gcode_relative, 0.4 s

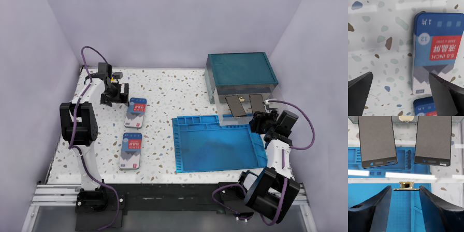R 281 -410 131, 85 1 -53, 1 -100 0, 44. L 465 244 73, 33 -19 -92, -16 -98 15, 86. Camera -158 30 957, 51 -6 -86, -8 -100 2

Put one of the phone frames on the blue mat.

T1 G91 G1 X-34.1 Y2.8 Z23.0 A2.0 B10.0 C-2.8 S86.4
